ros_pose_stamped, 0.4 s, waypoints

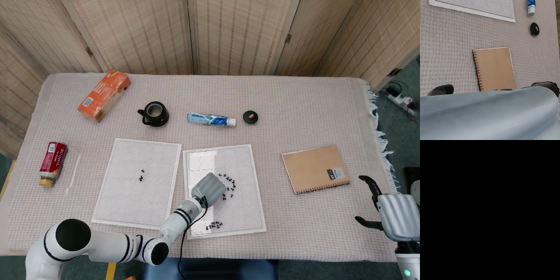R 332 -424 196, 49 42 -77, 85 -5 52, 103, tips -18 69 145, -20 159 147, -29 79 93, -42 84 75, -56 85 63. L 389 -18 10, -10 -14 -98, 71 -70 3, 9, tips 5 99 111, 25 113 140, 24 81 82, 39 86 72, 57 83 68. Camera 208 -20 875, 42 1 -91, -2 -100 -2
right_pose: {position: {x: 0.3321, y: -0.4244, z: 0.1961}, orientation: {x: 0.639, y: 0.690, z: 0.339, w: 0.038}}
right_gripper: {position: 0.1030}
right_thumb: {thumb_x: -0.0175, thumb_y: 0.0687, thumb_z: 0.1445}
right_index: {index_x: -0.0196, index_y: 0.1593, index_z: 0.1466}
right_middle: {middle_x: -0.0290, middle_y: 0.0792, middle_z: 0.0932}
right_ring: {ring_x: -0.0419, ring_y: 0.0841, ring_z: 0.0753}
right_little: {little_x: -0.0564, little_y: 0.0853, little_z: 0.0632}
left_pose: {position: {x: 0.3886, y: -0.0184, z: 0.0101}, orientation: {x: 0.919, y: 0.383, z: -0.075, w: 0.046}}
left_gripper: {position: 0.0088}
left_thumb: {thumb_x: 0.0048, thumb_y: 0.0995, thumb_z: 0.1108}
left_index: {index_x: 0.0247, index_y: 0.1130, index_z: 0.1404}
left_middle: {middle_x: 0.0235, middle_y: 0.0806, middle_z: 0.0821}
left_ring: {ring_x: 0.0391, ring_y: 0.0859, ring_z: 0.0724}
left_little: {little_x: 0.0573, little_y: 0.0830, little_z: 0.0679}

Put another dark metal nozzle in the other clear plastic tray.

right_thumb: {thumb_x: -0.0174, thumb_y: 0.0688, thumb_z: 0.1445}
right_middle: {middle_x: -0.0289, middle_y: 0.0792, middle_z: 0.0930}
left_pose: {position: {x: 0.3883, y: -0.0146, z: 0.0354}, orientation: {x: 0.919, y: 0.383, z: -0.080, w: 0.048}}
left_gripper: {position: 0.0288}
left_thumb: {thumb_x: 0.0060, thumb_y: 0.0977, thumb_z: 0.1154}
left_index: {index_x: 0.0249, index_y: 0.1192, index_z: 0.1428}
left_ring: {ring_x: 0.0391, ring_y: 0.0859, ring_z: 0.0723}
left_little: {little_x: 0.0572, little_y: 0.0830, little_z: 0.0678}
